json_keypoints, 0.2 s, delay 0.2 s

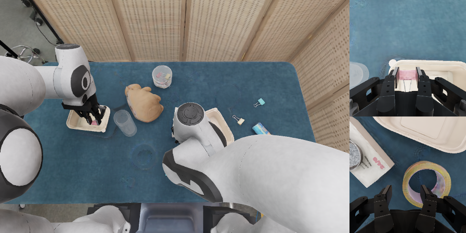R 326 -41 87, 0 -1 -100, -67 -74 0, 49. L 402 352 96, -41 3 -91, 4 100 1, 28. Camera 139 -8 856, 37 2 -93, 5 -100 0
{"right": {"points": [325.5, -40.4, 206.7, 349.2, -15.8, 86.5, 302.6, -67.1, 86.8]}, "left": {"points": [451.6, 348.6, 204.8, 402.8, 376.0, 95.9, 401.0, 327.7, 95.3]}}

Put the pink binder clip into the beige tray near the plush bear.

{"right": {"points": [324.3, -41.0, 205.4, 347.8, -16.0, 85.3, 301.3, -67.6, 85.5]}, "left": {"points": [457.1, 358.6, 196.3, 407.5, 374.8, 87.8, 406.5, 354.7, 87.1]}}
